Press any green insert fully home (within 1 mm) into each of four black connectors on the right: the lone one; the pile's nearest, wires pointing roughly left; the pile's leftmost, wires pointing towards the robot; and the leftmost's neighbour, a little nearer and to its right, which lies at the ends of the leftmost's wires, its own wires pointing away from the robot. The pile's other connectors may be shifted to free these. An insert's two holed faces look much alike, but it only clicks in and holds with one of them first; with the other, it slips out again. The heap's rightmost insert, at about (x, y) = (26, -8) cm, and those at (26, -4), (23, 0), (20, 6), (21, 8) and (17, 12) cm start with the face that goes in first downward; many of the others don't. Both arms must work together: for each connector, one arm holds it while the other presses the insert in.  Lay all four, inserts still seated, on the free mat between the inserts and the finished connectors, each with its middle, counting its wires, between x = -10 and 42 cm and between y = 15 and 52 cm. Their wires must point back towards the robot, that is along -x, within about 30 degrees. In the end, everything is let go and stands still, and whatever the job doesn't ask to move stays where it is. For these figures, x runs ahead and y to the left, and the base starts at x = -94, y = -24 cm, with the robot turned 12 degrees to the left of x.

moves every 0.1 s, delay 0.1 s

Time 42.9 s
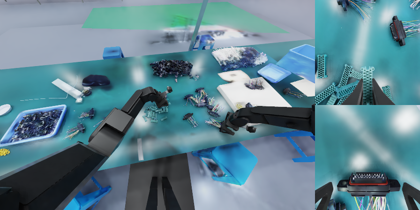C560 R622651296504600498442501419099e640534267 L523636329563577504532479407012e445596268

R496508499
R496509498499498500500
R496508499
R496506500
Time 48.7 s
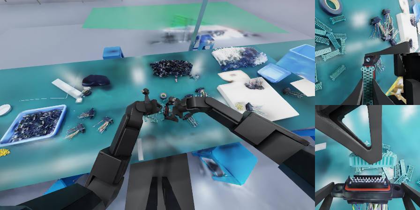C560 R517624310425565510513500599093e616579264 L511615313568562539570429490012e447608228

R503499501
R503499501
hold
hold
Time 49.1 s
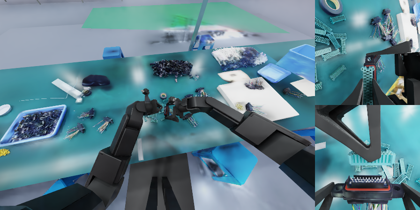C560 R518624310425565510513499599093e616578264 L511616313568562538570429490012e447608228

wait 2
B500504506
B501507511
B501510516
B502512518
B502512519
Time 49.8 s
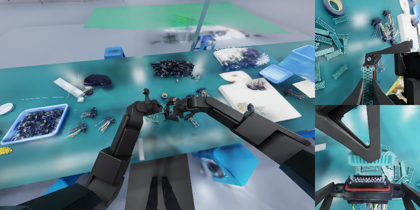C560 R517624311425565510513499599093e616578264 L510615313568562539570429491012e447608227

B502513520
B502512519
B502513519
B502513519
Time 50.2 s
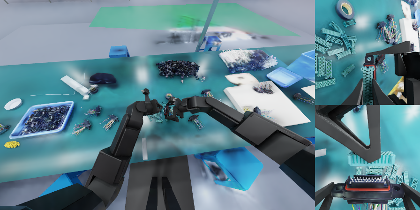C560 R512625309425565511514499599093e610579261 L505616312569562538570429490012e440609227

B502513519
B502513520
B502513520
B502513520
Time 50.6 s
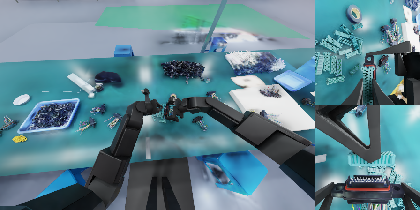C560 R512624311425565510513499599093e610578264 L505615314568562538570429490012e441608228

B502513519
B502512519
B502509514
B502506508
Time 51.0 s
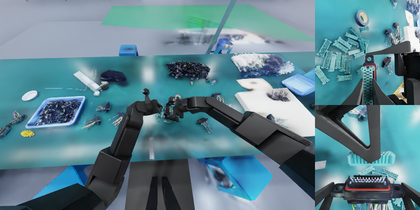C560 R515621314425565511514499599093e613575267 L508613317568562538570429490012e444606232

hold
hold
hold
hold
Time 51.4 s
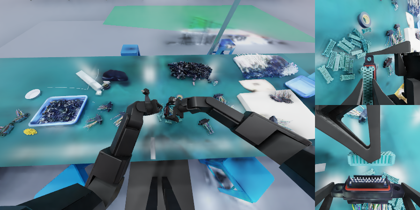C560 R515621314425565511514499599093e613575267 L508613317568562538570429490012e444606232

L503500499
L506501499
L508502498
L509501497
L508501497
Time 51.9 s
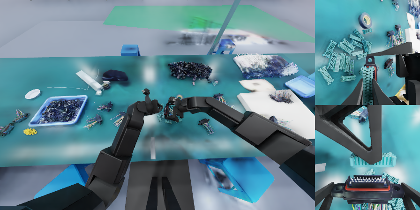C560 R515621314425565511514499599093e613575267 L508613318568563539571430490012e444606232

L506502497
L506503496
L506502495
L506502495e497498500
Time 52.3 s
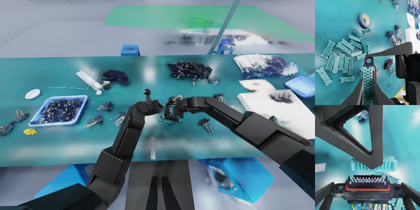C560 R515621314425565511514499599093e613575267 L510614318568562539570430490012e445606232

L505503494e496498500
L505502494
L500502497
L500502497
